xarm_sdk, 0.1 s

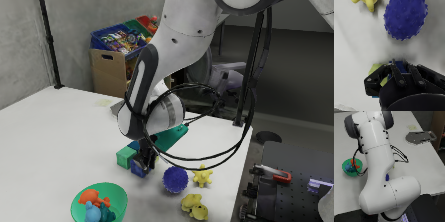R 554 -100 37, 3 1 -100, 21 98 1, 30. Camera 242 506 644, 33 -81 -49, -93 -38 0
arm.set_servo_cartesian([553.9, -99.8, 36.8, 179.3, 1.4, 167.9])
arm.set_gripper_position(289)

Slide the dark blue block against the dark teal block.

arm.set_servo_cartesian([566.1, -106.3, 30.9, 180.3, -0.1, 167.5])
